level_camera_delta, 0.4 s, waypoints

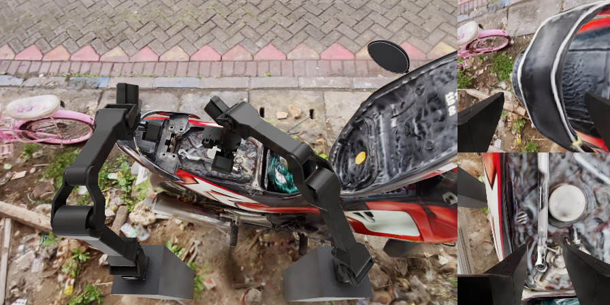R -30 785 441, -22 97 7, 24 -2 97, 32. L -340 722 506, -33 81 48, 92 39 -3, 75. Camera 881, -2 87 50, 100 2 0

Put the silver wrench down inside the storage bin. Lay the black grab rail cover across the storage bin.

R489573506500502500501 L480540524500500506501
